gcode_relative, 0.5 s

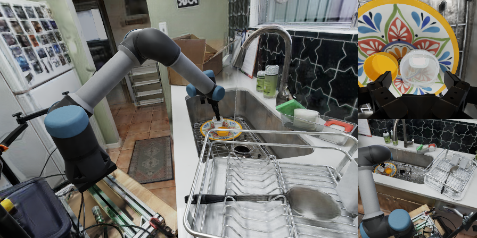R 783 -56 117, 10 -14 -99, 78 63 -1, 85. Camera -121 -622 692, 62 63 -47, 66 -74 -13

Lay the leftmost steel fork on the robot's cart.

G91 G1 X0.0 Y0.0 Z0.0 A0.0 B0.0 C0.0 S85.0
